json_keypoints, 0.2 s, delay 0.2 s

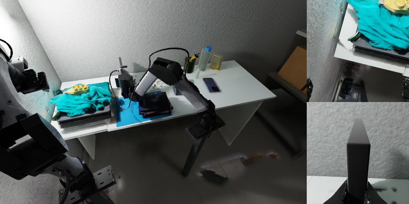R 514 -40 119, 97 -23 1, -23 -97 -1, 14. L 275 357 314, 48 1 -88, 1 -100 -1, 94. Camera -275 158 669, 62 -33 -72, -47 -88 0
{"right": {"points": [397.3, -12.1, 117.9, 518.0, -23.3, 119.1, 510.2, -56.3, 118.8]}, "left": {"points": [217.8, 356.0, 419.7, 275.7, 300.2, 314.0, 274.7, 414.2, 314.7]}}

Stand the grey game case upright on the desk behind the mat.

{"right": {"points": [396.7, -12.5, 117.3, 520.1, -12.5, 118.7, 506.6, -68.6, 118.2]}, "left": {"points": [217.7, 356.0, 419.8, 275.6, 300.2, 314.1, 274.6, 414.2, 314.8]}}
